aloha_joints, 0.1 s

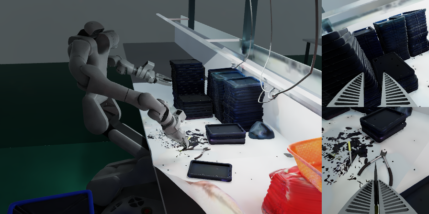R joints -12 -61 -93 -78 46 -13 49, 597 -188 73, 22 60 -77, 94 -33 1, 6. L joints 164 15 -15 -169 -15 27 36, 309 407 223, 82 44 -36, 34 -89 -31, 41. Camera 1001 -1668 841, -32 88 -34, 94 34 0
[2.868, 0.261, -0.256, -2.941, -0.260, 0.467, 0.625, 0.34, -0.216, -1.059, -1.624, -1.364, 0.808, -0.225, 0.859, 0.05]

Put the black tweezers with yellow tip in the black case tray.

[2.868, 0.261, -0.256, -2.941, -0.260, 0.467, 0.625, 0.35, -0.230, -1.104, -1.605, -1.420, 0.893, -0.334, 0.728, 0.01]
